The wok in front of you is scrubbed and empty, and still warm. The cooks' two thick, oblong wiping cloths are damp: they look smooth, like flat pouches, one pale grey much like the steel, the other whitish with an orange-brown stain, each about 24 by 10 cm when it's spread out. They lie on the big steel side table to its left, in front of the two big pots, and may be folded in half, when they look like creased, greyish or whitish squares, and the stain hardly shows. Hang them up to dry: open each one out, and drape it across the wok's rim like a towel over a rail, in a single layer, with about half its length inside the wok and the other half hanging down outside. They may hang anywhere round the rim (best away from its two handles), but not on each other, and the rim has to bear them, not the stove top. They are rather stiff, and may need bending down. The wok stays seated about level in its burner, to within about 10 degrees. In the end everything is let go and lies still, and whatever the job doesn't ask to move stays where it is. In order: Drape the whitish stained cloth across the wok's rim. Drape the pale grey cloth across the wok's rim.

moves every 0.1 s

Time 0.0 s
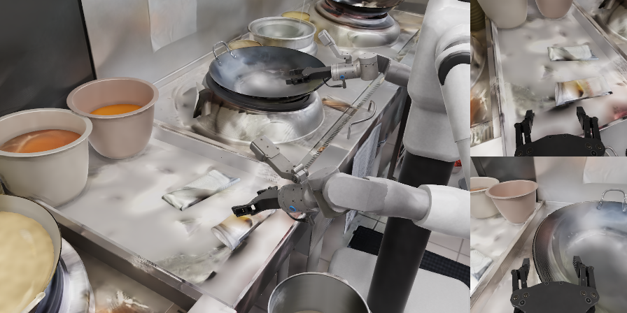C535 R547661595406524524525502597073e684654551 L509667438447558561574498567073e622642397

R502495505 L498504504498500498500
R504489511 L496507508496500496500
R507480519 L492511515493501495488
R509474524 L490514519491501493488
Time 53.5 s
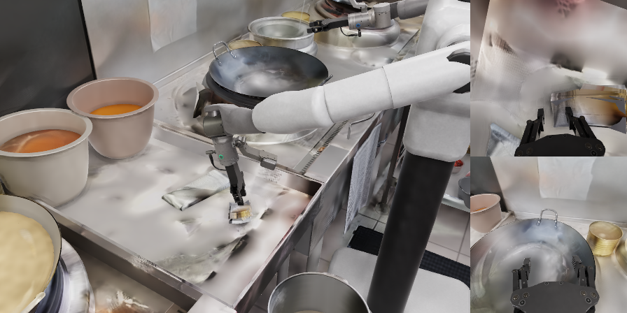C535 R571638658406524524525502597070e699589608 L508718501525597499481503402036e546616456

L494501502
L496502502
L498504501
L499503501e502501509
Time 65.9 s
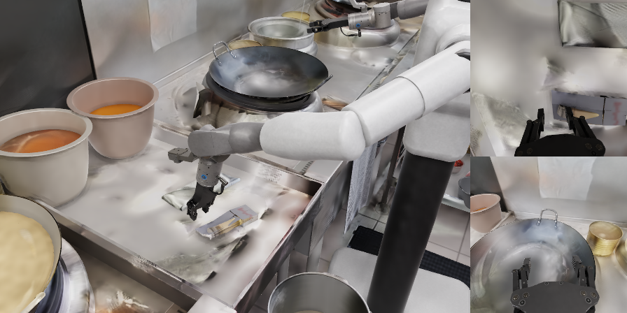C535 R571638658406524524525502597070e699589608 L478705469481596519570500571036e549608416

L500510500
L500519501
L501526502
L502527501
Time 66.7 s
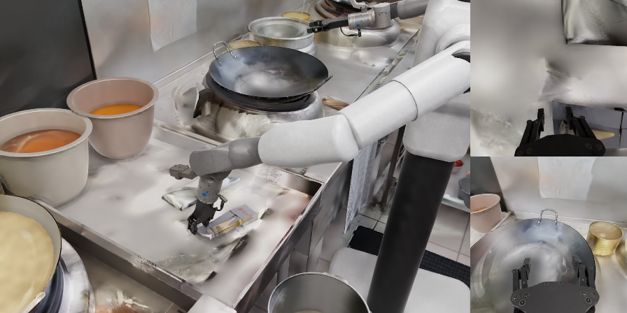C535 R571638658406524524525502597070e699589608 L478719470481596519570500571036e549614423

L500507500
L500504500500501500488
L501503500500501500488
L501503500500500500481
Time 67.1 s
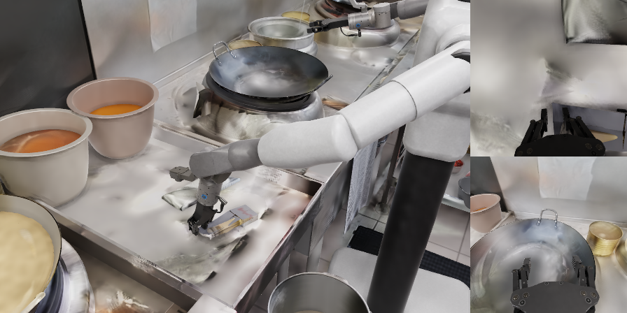C535 R571638658406524524525502597070e699589608 L478720470481596519570500571023e549615424

L501504500500500500487
L500503500500500500480
L500502500500500500486
L500501500500500500492
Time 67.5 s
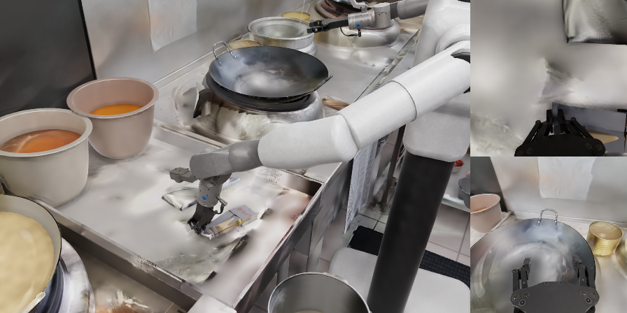C535 R571638658406524524525502597070e699589608 L478721470481596519570500571010e549616424

L501501500500500500492
L501498500500500500492
L501495501
L501488501502500502492
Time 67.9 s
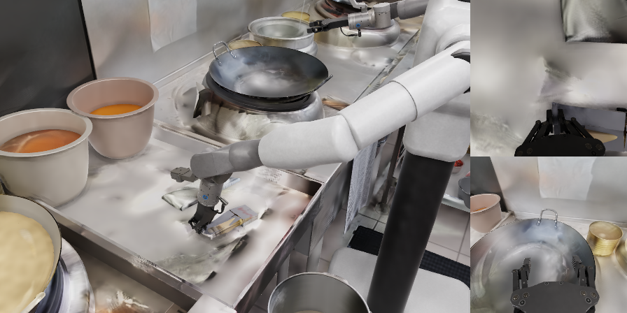C535 R571638658406524524525502597070e699589608 L478719471480596520570500571009e549615422

L500482501503500503492
L501481501502500503492
L501481502502500502492
L500485503502501502492
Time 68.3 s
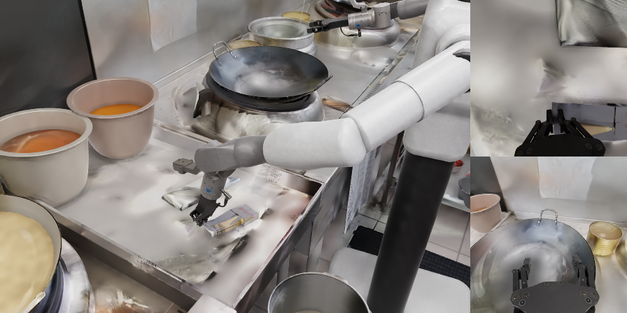C535 R571638658406524524525502597070e699589608 L479713471478595522571500571009e550612417

L499489501
L499494501
L499497500
hold
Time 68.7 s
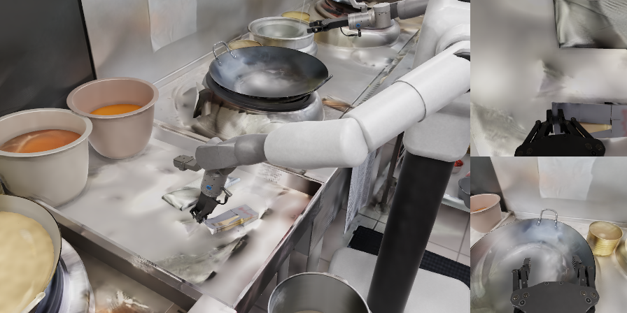C535 R571638658406524524525502597070e699589608 L479711471477595523571501570009e551611415

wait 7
L501495501501500500492
L503490502502500501492
L505481505503501503492
L508475507503502503492
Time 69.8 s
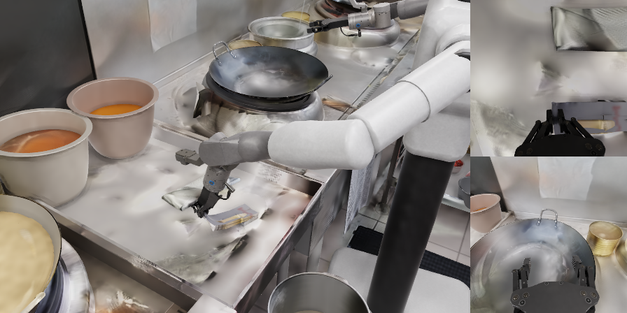C535 R571638658406524524525502597070e699589608 L480706472475593525571500570009e552609411

L511472509503502503492
L512471510504502504492
L515472512504503503492
L516473513503503503492
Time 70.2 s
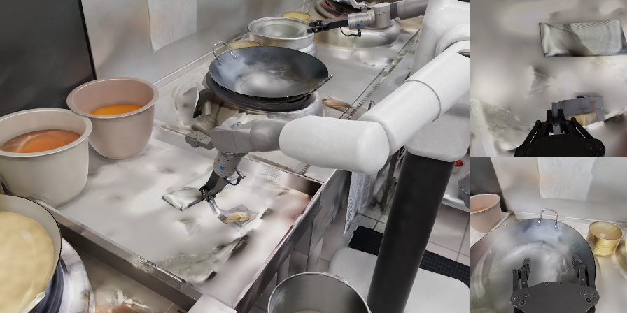C535 R571638658406524524525502597070e699589608 L486694476471591531573500568009e556606403

L518474514503504503492
L519475515503504502492
L519478514502503502492
L519479515502504502492
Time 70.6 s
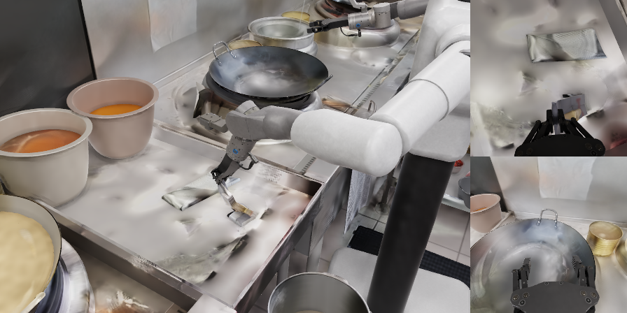C535 R571638658406524524525502597070e699589608 L493685482470589535576500565009e559603399

L515485511501503501492
L510490508
L505495504
L501498502
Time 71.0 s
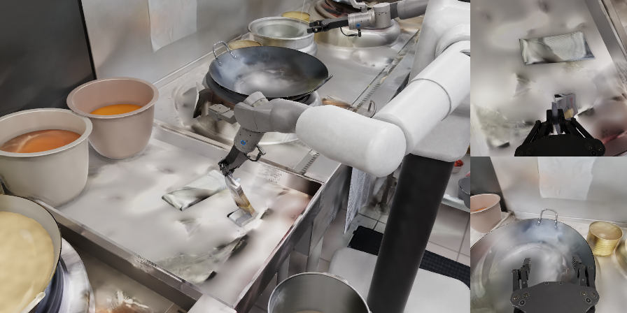C535 R571638658406524524525502597070e699589608 L497681484470588536578500563009e560602398

hold
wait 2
L502498500501501500492
L503495501
L507488502501502501492
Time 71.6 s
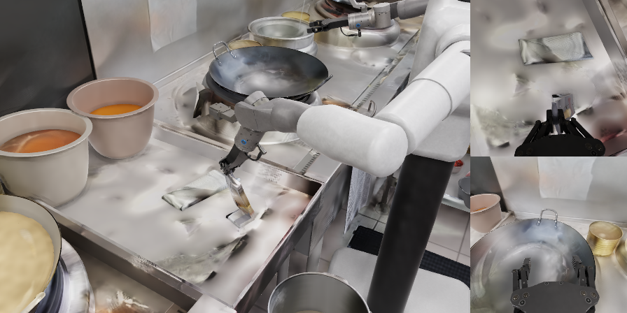C535 R571638658406524524525502597070e699589608 L499679485471588538579500562009e561601396

L510483504
L511480503502502502492
L511479504502503502492
L511480501502502502492
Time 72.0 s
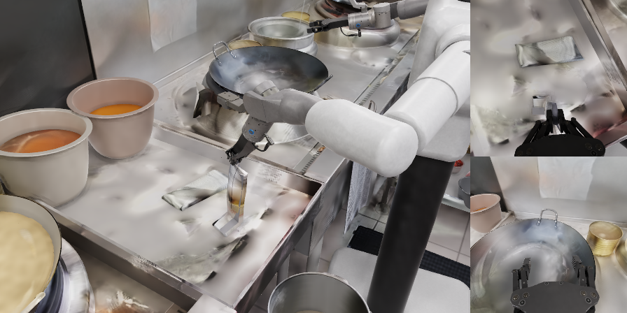C535 R571638658406524524525502597070e699589608 L503672486470587540580500560009e563599394

L509479500503502502492
L508480498504502503492
L507480498504502503492
L506481497504501503492
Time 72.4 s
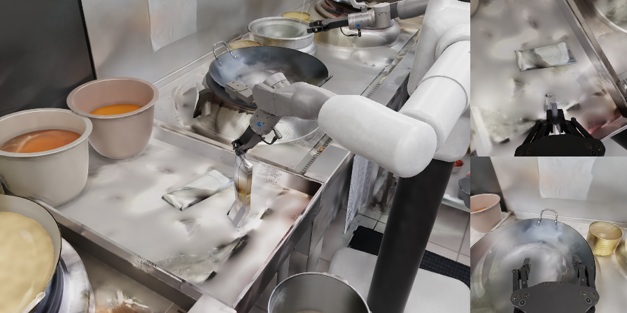C535 R571638658406524524525502597070e699589608 L506664485468583545581500558009e568595389

L504480497504501503492
L504481497503501503492
L503481498503501503492
L503486499503501502492
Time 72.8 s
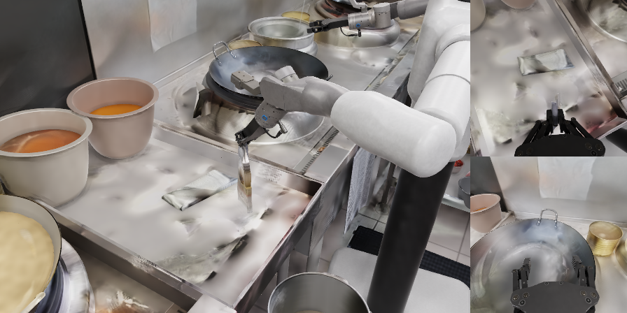C535 R571638658406524524525502597070e699589608 L507656484466580549582500557009e572593385

L501491499
L501496499
L501498500
hold
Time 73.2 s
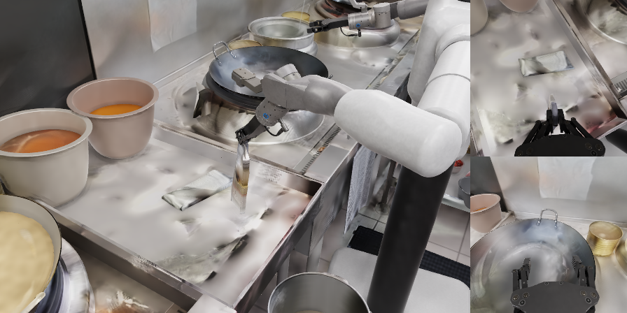C535 R571638658406524524525502597070e699589608 L507655483465579550582500557009e573592385

hold
hold
hold
hold
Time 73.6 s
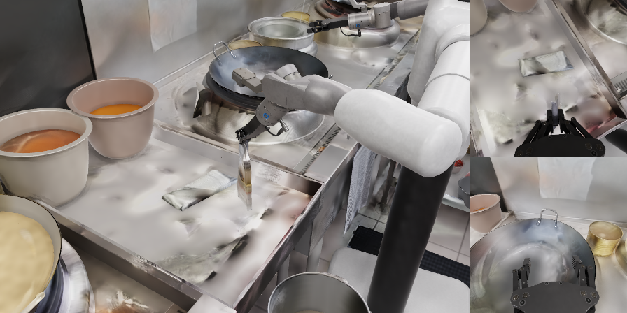C535 R571638658406524524525502597070e699589608 L507655483465579550582500557009e573592385

hold
hold
hold
hold
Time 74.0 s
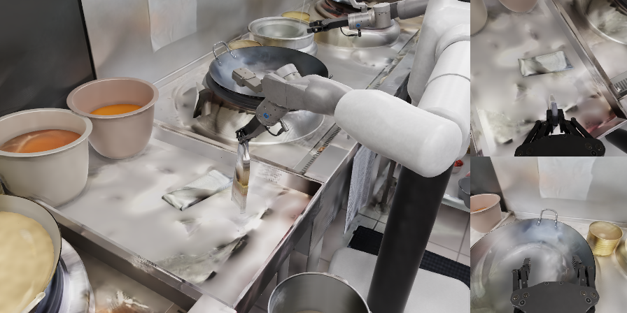C535 R571638658406524524525502597070e699589608 L508655483465579550582500557009e573592385

hold
hold
hold
hold
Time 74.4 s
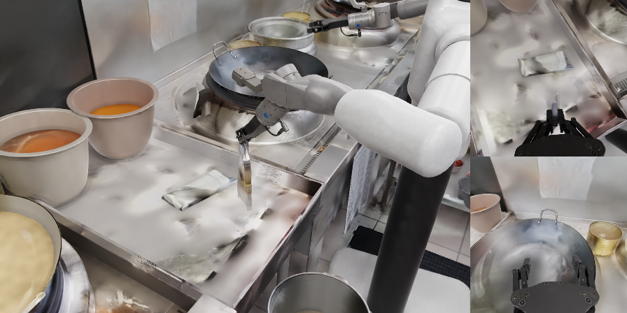C535 R571638658406524524525502597070e699589608 L508655483465579550582500557009e573592385

hold
hold
hold
hold
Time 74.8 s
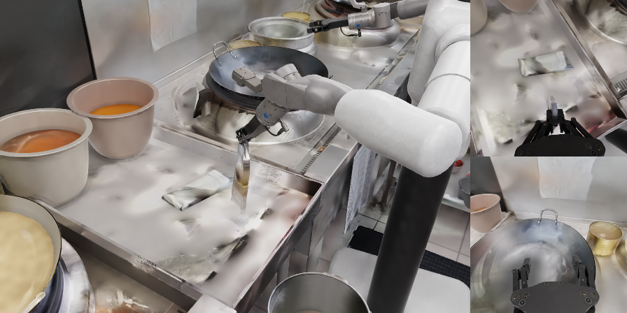C535 R571638658406524524525502597070e699589608 L508655483465579550582500557009e573592385

hold
hold
hold
hold
